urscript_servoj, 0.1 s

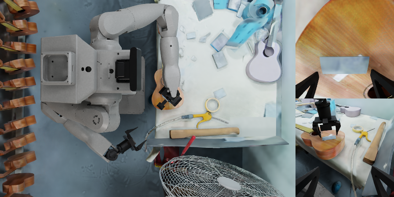R joints 55 12 -45 132 -10 3 73, 160 -334 198, 79 52 -33, 56 -83 2, 89. L joints 50 23 -90 -107 -36 43 83, 343 -102 86, 0 -3 -100, -73 68 -2, 89. Camera 185 -120 1992, 1 0 -100, 100 0 1
servoj([0.9538, 0.2050, -0.7825, 2.3044, -0.1821, 0.0476, 1.2827]) # right
rq_move(3) # right
servoj([0.8740, 0.3953, -1.5734, -1.8643, -0.6202, 0.7497, 1.4463]) # left
rq_move(4) # left

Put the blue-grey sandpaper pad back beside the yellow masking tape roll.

rq_move(4) # right
servoj([0.8927, 0.3990, -1.5632, -1.8912, -0.6149, 0.7590, 1.4678]) # left
rq_move(0) # left
